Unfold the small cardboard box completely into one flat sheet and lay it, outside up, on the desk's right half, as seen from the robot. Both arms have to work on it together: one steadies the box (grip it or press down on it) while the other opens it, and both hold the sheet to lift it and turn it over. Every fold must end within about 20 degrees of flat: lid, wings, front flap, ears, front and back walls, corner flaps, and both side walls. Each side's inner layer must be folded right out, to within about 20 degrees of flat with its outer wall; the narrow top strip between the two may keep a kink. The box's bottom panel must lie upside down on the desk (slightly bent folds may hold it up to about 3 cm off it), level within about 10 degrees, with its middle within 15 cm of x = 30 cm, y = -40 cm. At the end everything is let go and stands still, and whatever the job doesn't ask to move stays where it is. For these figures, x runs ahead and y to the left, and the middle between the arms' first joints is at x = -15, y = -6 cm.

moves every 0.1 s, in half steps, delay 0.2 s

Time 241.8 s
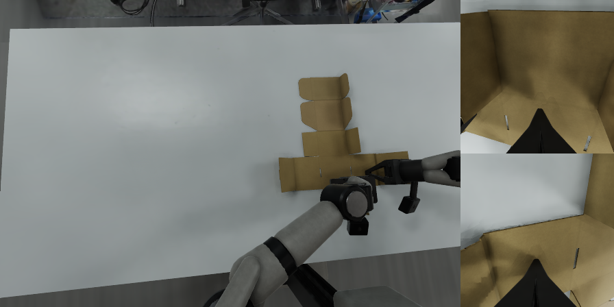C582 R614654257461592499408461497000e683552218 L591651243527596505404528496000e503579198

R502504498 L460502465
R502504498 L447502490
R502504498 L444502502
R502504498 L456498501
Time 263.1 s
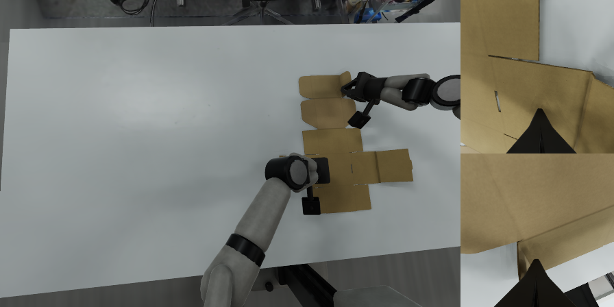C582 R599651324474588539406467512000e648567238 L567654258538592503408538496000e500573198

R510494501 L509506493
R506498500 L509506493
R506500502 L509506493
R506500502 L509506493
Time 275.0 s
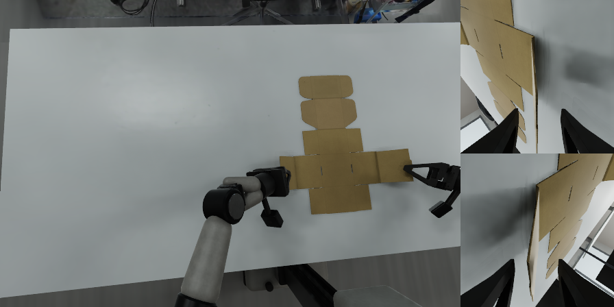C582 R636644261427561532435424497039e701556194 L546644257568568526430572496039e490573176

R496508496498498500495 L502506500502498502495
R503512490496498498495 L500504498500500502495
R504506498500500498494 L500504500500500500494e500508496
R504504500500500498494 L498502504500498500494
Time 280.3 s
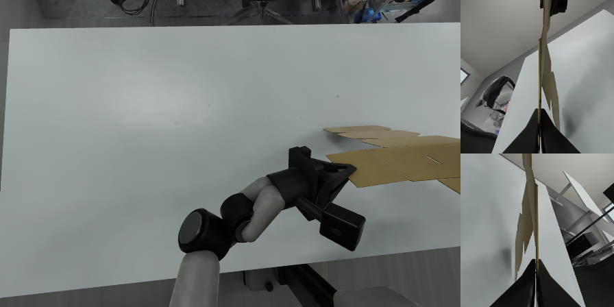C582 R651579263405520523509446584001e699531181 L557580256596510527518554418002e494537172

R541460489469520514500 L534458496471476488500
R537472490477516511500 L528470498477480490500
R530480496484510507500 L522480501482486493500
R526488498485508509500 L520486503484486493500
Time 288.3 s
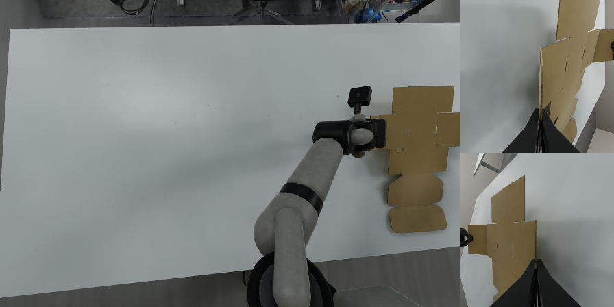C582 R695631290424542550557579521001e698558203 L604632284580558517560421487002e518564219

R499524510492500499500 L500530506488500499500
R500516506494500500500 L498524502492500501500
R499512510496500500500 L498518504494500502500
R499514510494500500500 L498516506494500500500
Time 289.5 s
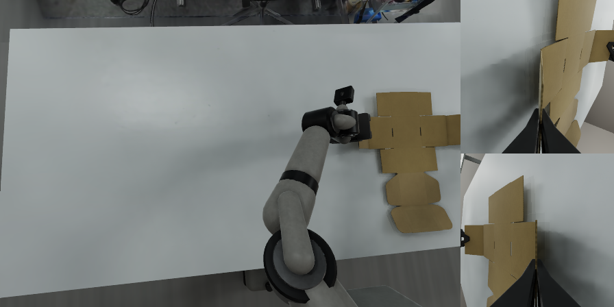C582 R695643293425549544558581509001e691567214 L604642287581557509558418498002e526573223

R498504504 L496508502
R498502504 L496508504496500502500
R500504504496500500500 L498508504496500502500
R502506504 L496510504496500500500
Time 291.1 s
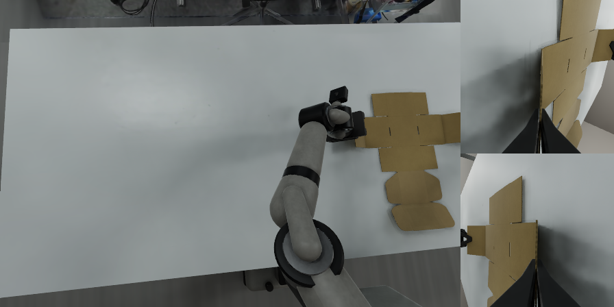C582 R695645295425551542558581506001e686571220 L604646288581558506558419503002e531576225

R498504498
R498504498
R498504498
R498504498
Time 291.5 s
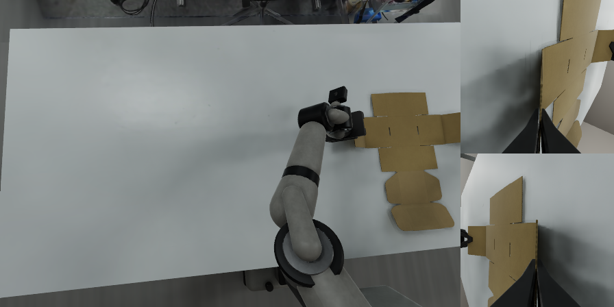C582 R695646295425551542558581506001e686571220 L604646289581558506558419503002e531576225

hold
R498504498498500500526 L500500500498500500524
R498504498498500500526 L500500500498500500524
R500498502500500500517 L502498498500500500516
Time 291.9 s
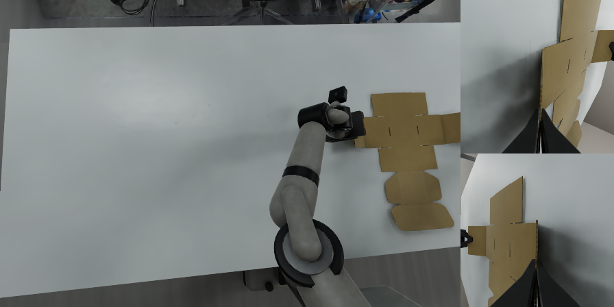C582 R695646295425551541558581505009e686571220 L604647289581558506558419504009e531576225

R506490504 L504494500
R504490504 L504492502
R504492504 L504494502
R502494502 L502498502
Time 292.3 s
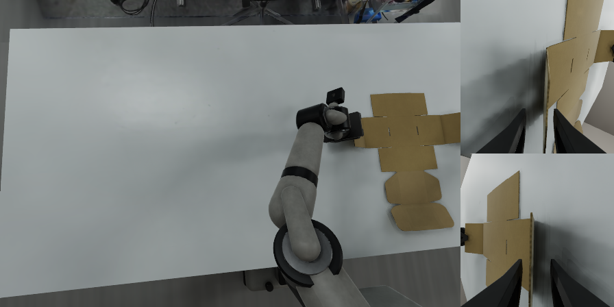C582 R694648294425552540558581505025e686572220 L603648288581559506559419504025e531576225

R519484491 L484484499
R535474480 L464470498
R552464475 L446462500
R554462475 L442462500
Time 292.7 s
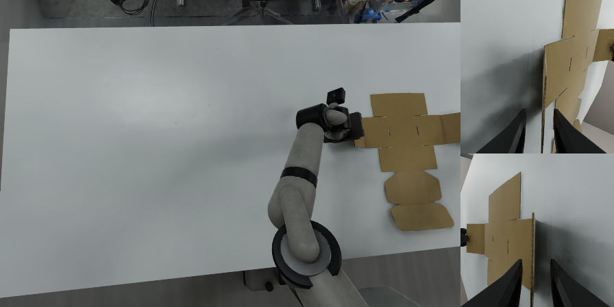C582 R697646292424552540558581504025e687571219 L601645288581558506558419504025e528575224

R523458489499498490475 L472458498499502508474
R500456500495494482475 L498454500499502516474
R489460515499494478488e522454473 L522466501499502518487
R482464525503494482500e522472475 L532482506501500516500
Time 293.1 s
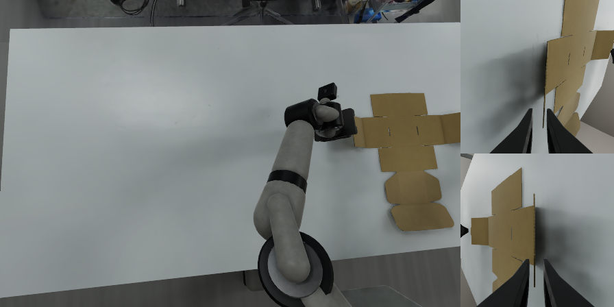C582 R702641288427558536563578501000e690565216 L593638287577564505564423505000e524570223

R484492507497496484500 L534498504501500514500
R486522497491496483500 L530508500501502514500
R484520505495496486500 L526514504501500514500e533482516
R486522507497496486500 L522518505499500512500e537480516
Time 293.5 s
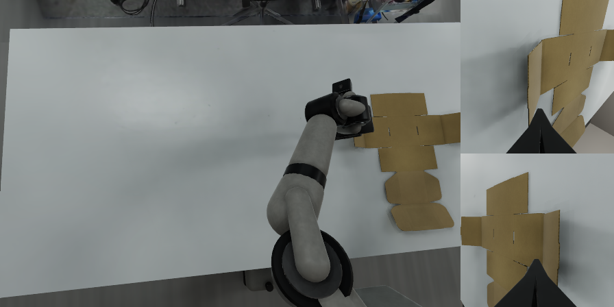C582 R698637292433566535571570504000e692560213 L599638287569572504572430505000e528566225

R482516505499496492500 L511510509501500508500
R488520503499494492500 L511508509502498506500
R494526504497494488500 L507518509501498510500
R492532505497494484500 L506530502499500514500
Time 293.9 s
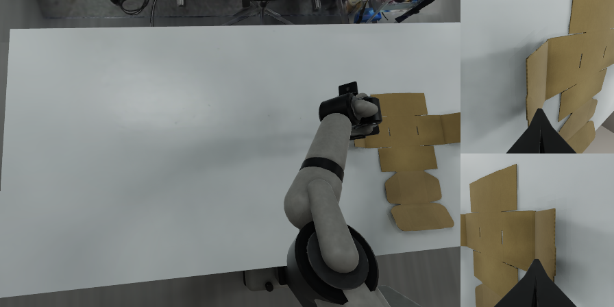C582 R697640292438571532576565504000e691560214 L601641288564577504576436505000e533564228

R494520506499496490500 L506520502499500510500e525490510
R498520502 L504522502e520492505
R496524502 L502522506
R498528504 L505518510
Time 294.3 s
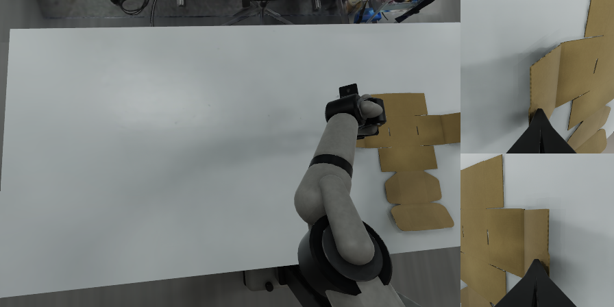C582 R696645292442577529581559505000e690562215 L601647286557582502582443506000e537565229

R498532500 L506526504
R496532502 L504530502
R494530502 L504528502
R496526502 L506524502
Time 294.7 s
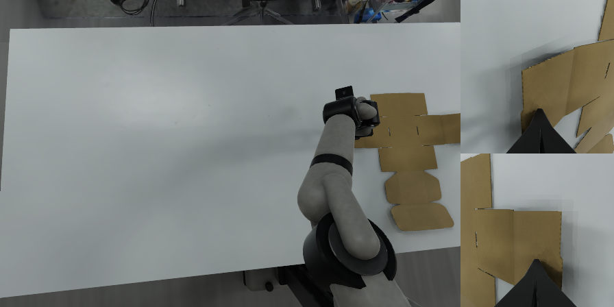C582 R696651293443577529581558505000e689565217 L601652287557582503582442505000e539566229

R496524502 L506522502
R496502502 L506512502
R494488498 L504510496
R496478496 L502510494
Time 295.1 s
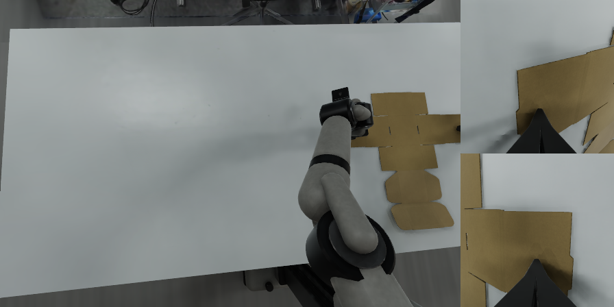C582 R696653294442576530581559505000e688567218 L602654289558581504581442505000e540568230

R504470498 L502510494
R508466501 L502510494
R503470490 L502508494
R499478480498496496500 L502508494
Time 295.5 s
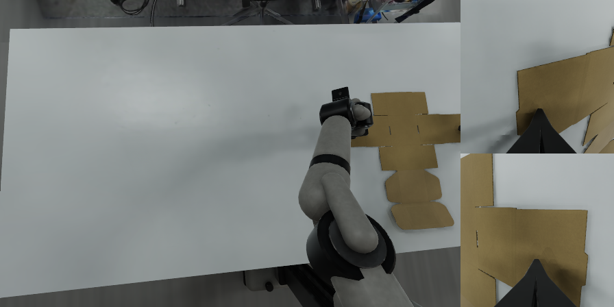C582 R695649293441576529580560506000e689564216 L602654289558581504581441505000e541568230

R502482474498496494500 L502508494
R504478476498496494500 L502508494
R501478478500496496500 L502508494
R501478478500496496500 L502508494
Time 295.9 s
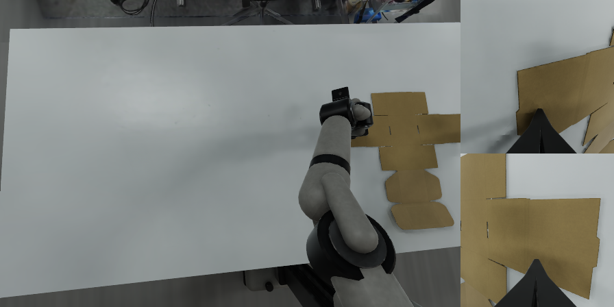C582 R693645289442577527581558508000e693560211 L602654289558581504581441505000e541568230

R500480476498496496500 L502508494
R501484482 L502508494
R499486482500498496500 L502508494
R493490478500496494500 L502508494
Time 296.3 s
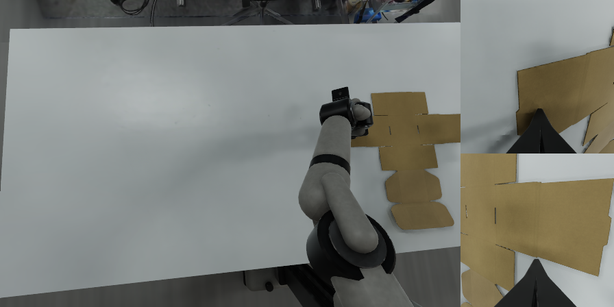C582 R692641285443578525582557509000e695555207 L602654289558581504581441505000e541568230

R492488475500496494500 L502508494
R494486476500496496500 L502508494
R496486476500496496500 L502508494
R496488476500496496500 L502508494
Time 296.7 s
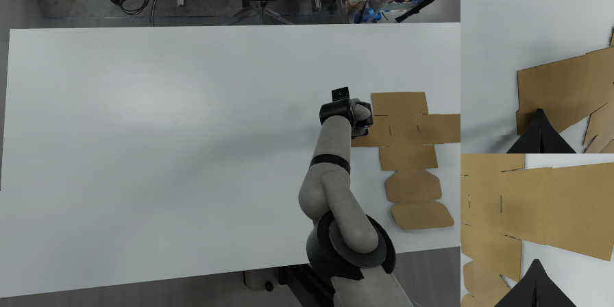C582 R690640280444580522583555511000e697551203 L602654289558581504581441505000e541568230

R492486475500496496500 L502508494
R495488482 L502508494
R495490482500496496500 L502508494
R491492479500496496500 L502508494
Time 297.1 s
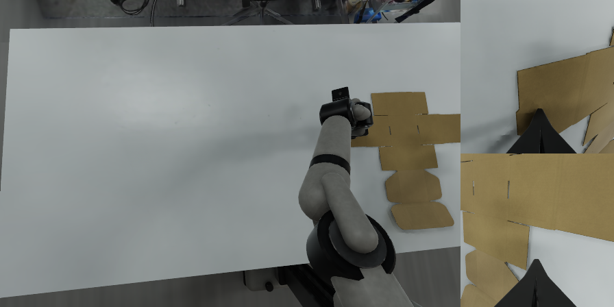C582 R688638275445581520584553512000e698547199 L602654289558581504581441505000e541568230

R488492475500496496500 L502508494
R490490475500496496500 L502508494
R492490475500496496500 L502508494
R490490475500496496500 L502508494
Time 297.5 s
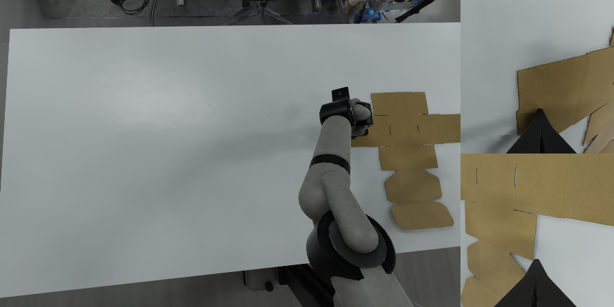C582 R686636270446583518584552515000e699543196 L602654289558581504581441505000e541568230

R490492475500496496500 L502508494
R493492482 L502508494
R493492482500498496500 L502508494
R489494477500496496500 L502508494
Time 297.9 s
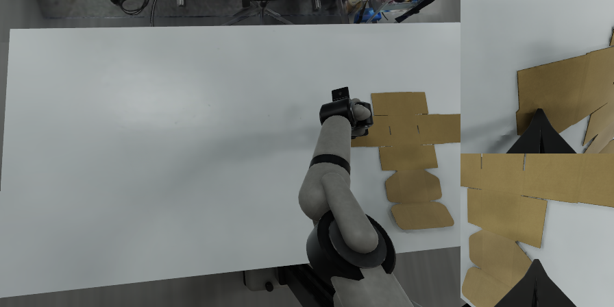C582 R683635266448584516585550517000e699540193 L602654289558581504581441505000e541568230

R486494475500496496500 L502508494
R488494475500496496500 L502508494
R488492475500496496500 L502508494
R487492477500496496500 L502508494
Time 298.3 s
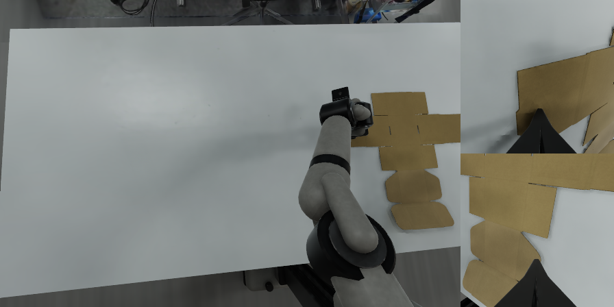C582 R681634261449585514586548519000e699537190 L602654289558581504581441505000e541568230

R488494475500496496500 L502508494
R491496481 L502508494
R491496481500498498500 L502508494
R489496479500496496500 L502508494
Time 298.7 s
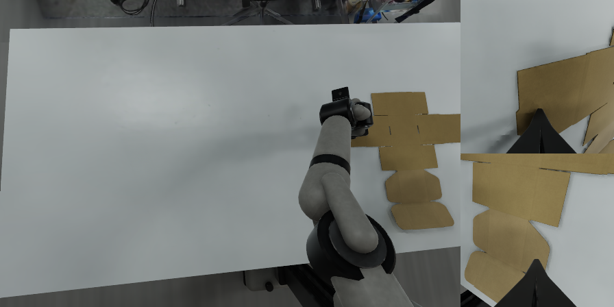C582 R678633256451586512586546521000e699535187 L602654289558581504581441505000e541568230

R484496475 L502508494
R486496475500496496500 L502508494
R488496475500496496500 L502508494
R487496477500496496500 L502508494
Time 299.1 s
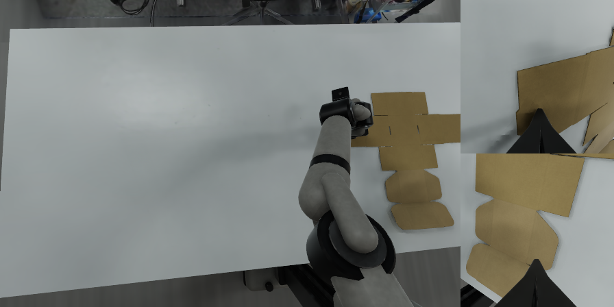C582 R675633251452587510586545523000e699533184 L602654289558581504581441505000e541568230

R488496475500496496500 L502508494
R491496481 L502508494
R491498481500496496500 L502508494
R489500479500496496500 L502508494
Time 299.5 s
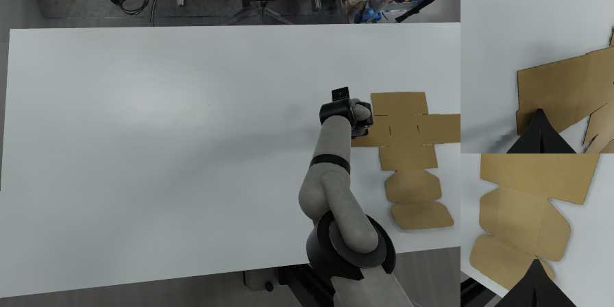C582 R672632246453588508587544525000e699531181 L602654289558581504581441505000e541568230

R484500475498496496500 L502508494
R486500475500496496500 L502508494
R486500475500496496500 L502508494
R486500475500496496500 L502508494
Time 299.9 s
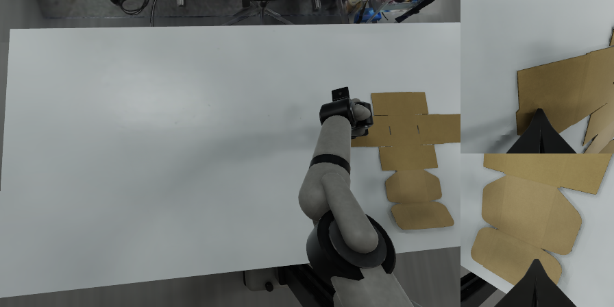C582 R669632242455589506587542527000e698530179 L602654289558581504581441505000e541568230

R485500477500494496500 L502508494
R489498481 L502508494
R489502481500498496500 L502508494
R487504479500496494500 L502508494
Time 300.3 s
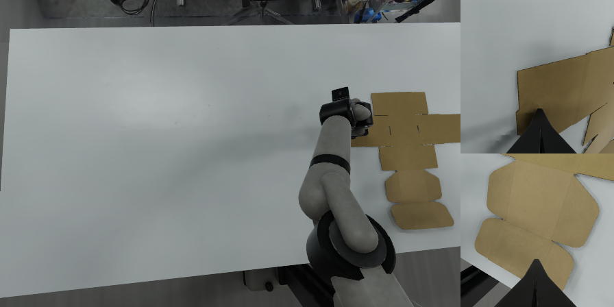C582 R666632237456590504587541529000e698529177 L602654289558581504581441505000e541568230

R481504477500496496500 L502508494
R483502479500496496500 L502508494
R485504479500496496500 L502508494
R483504479500494496500 L502508494
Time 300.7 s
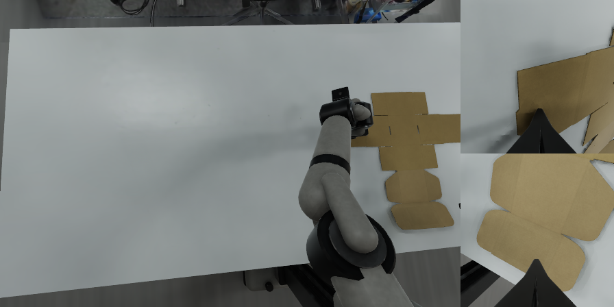C582 R663633233459591503587538531000e698528175 L602654289558581504581441505000e541568230

R483504477 L502508494
R487502483500496498500 L502508494
R489506487 L502508494
R491508489500498496500 L502508494
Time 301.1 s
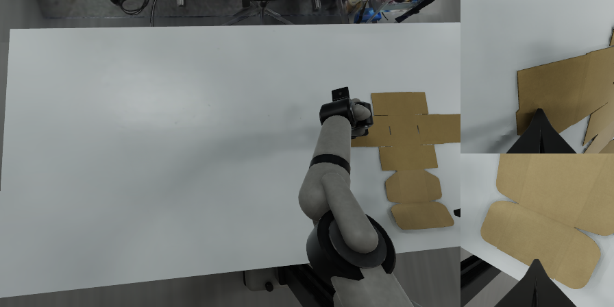C582 R659634228460592501587537533000e697528174 L602654289558581504581441505000e541568230

R487510487500496496500 L502508494
R485510491 L502508494
R485510491 L502508494
R485510491498496500500 L502508494
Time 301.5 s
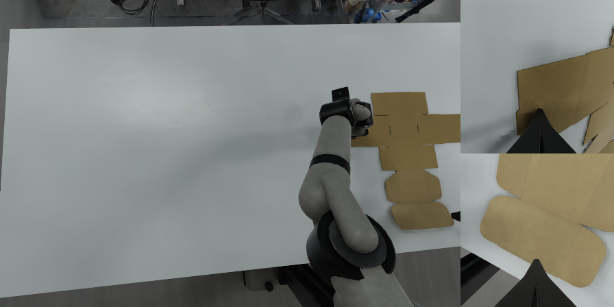C582 R658635227463593501587534535000e697528174 L602654289558581504581441505000e541568230

R489508491 L502508494
R488508493 L502508494
R490508493500498498500 L500508494
R489508491 L502508494
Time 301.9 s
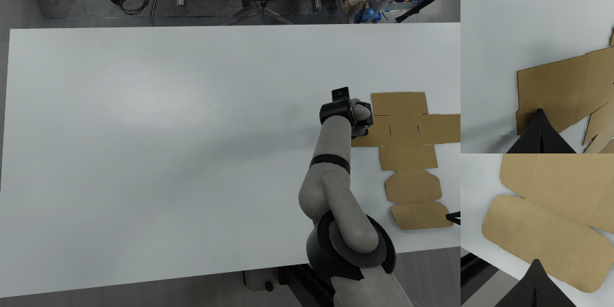C582 R657636226463593500587534535000e698529175 L602654289558581504581441505000e541568230

R486506493 L502508494
R488506493500498500500 L502508494
R488506493 L502508494
R486508493500496500500 L502508494
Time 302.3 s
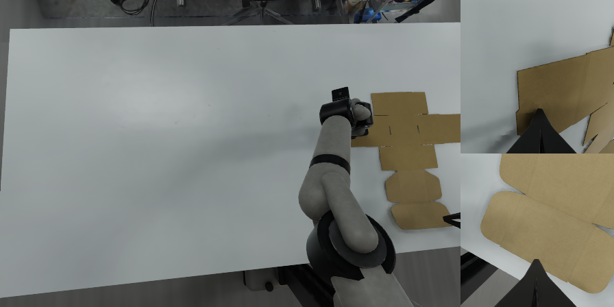C582 R655638224465594499587533536000e698530176 L602654289558581504581441505000e541568230

R488508493 L502508494
R488506493 L502508494
R488506493500498498500 L502508494
R490506493 L502508494
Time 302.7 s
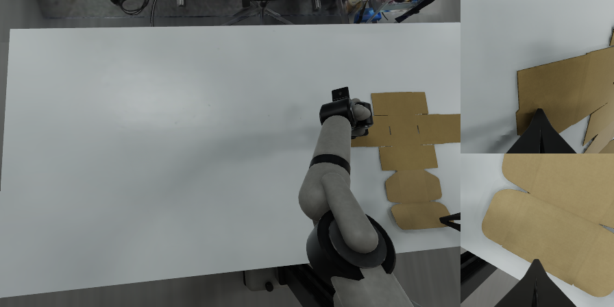C582 R654639223465594499587533537000e698530177 L602654289558581504581441505000e541568230

R492504497 L502508494
R494502496 L502508494
R494502498 L500508494
R496502498 L502508494
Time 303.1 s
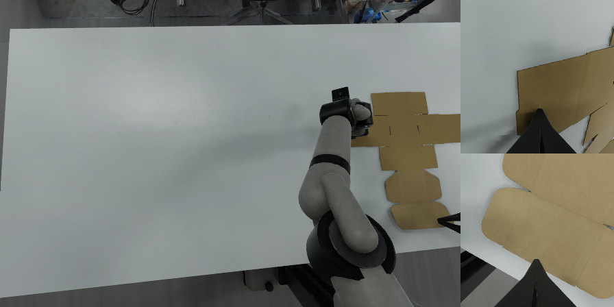C582 R653640223466594498587532538000e698531177 L602654289558581504581441505000e541568230

R496502498 L502508494
R496500500 L502508494
L502508494
L502508494
L502508494
L502508494
R500512500 L502508494
R500524500 L500508494
R500530498 L502508494
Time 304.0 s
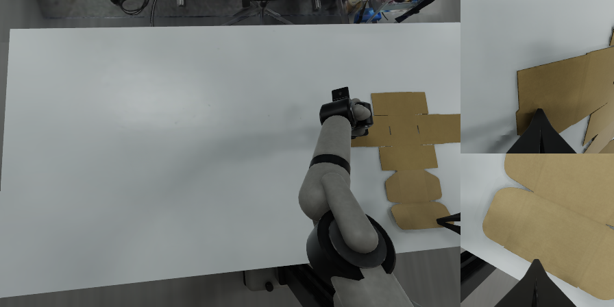C582 R652640223465594499587533538000e698532178 L602654289558581504581441505000e541568230

R506528498 L502508494
R506524498 L500508494
R508522499 L500508494
R508522501 L502508494
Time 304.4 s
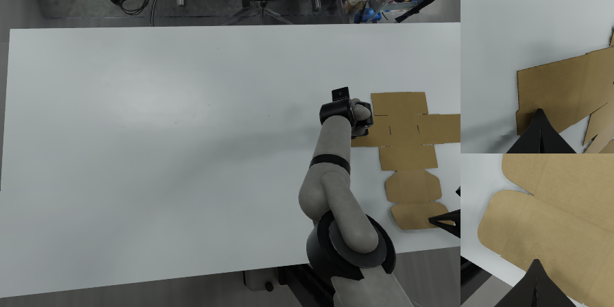C582 R651645222465594498586533538000e699534180 L602654289558581504581441505000e541568230

R508520501 L502508494
R506518500 L502508494
R506516500 L502508494
R506516500 L500508494
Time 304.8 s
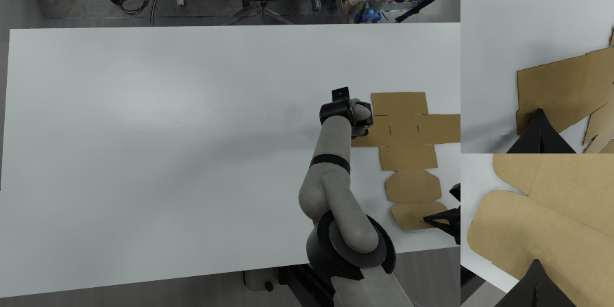C582 R652648223465594498586533538000e699536182 L602654289558581504581441505000e541568230

R506514500 L502508494
R508514499 L502508494
R508512499 L502508494
R508512499 L502508494
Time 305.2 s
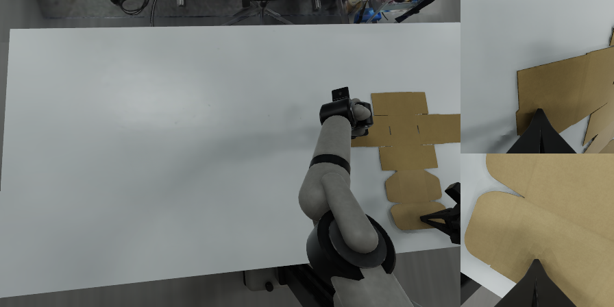C582 R651650223465594498586533538000e699538184 L602654289558581504581441505000e541568230

R506512500 L502508494
R506514500 L502508494
R506514500 L502508494
R508514501 L500508494
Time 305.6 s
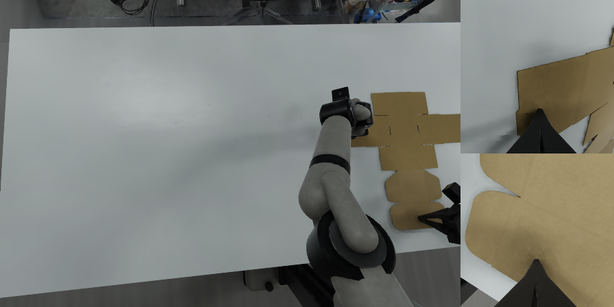C582 R651652222465594498586533538000e700539185 L602654289558581504581441505000e541568230

R508514501 L500508494
R508512501 L502508494
R506508500 L502508494
R508508501 L500508494
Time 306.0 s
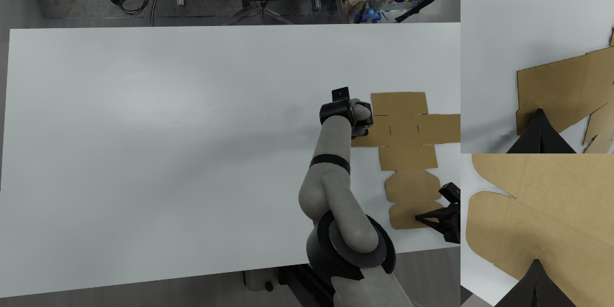C582 R651654222465594498586533538000e700540185 L602654289558581504581441505000e541568230

R508506501 L502508494
R508506501 L502508494
R508506501 L502508494
R508506501 L502508494
R508508501 L502508494
R508508501 L502508494
R506506500 L502508494
R508476501 L502478494
R508446501 L502448494
R516420507500500500540 L490416493500500500540
R525414516500500500540 L468394504504498502540
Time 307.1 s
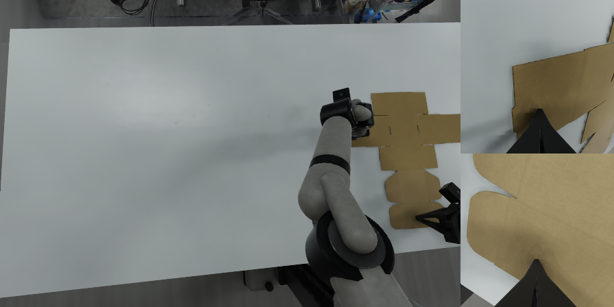C582 R651650222465594498586533538000e699537183 L604652286559580501580441505000e538566229

R536416530502502498540 L446398496510502499540
R525448524504502498531 L458444495506500496531
R513482511502502498518 L470488496500500502518
R500498498498500500508 L494500500500500502508
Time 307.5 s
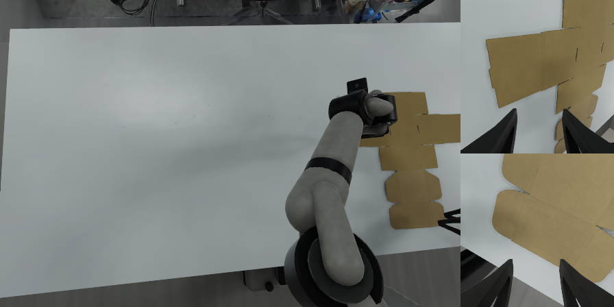C582 R656636227466594500587532539052e698530177 L597634286561579505579439502051e529560226

L502496498
hold
hold
hold
